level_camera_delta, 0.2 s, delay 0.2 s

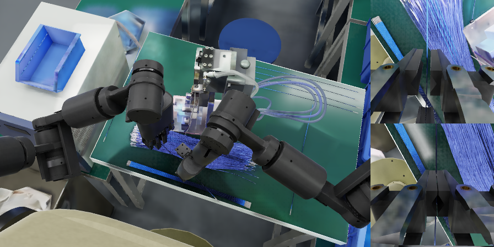R 7 864 264, -14 98 15, 72 -1 69, 1. L -70 853 342, -1 100 0, 70 0 72, 9. Camera 938, 0 91 42, 100 0 0

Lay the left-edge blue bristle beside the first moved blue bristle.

R500500500500500500499 L500489499500500500508
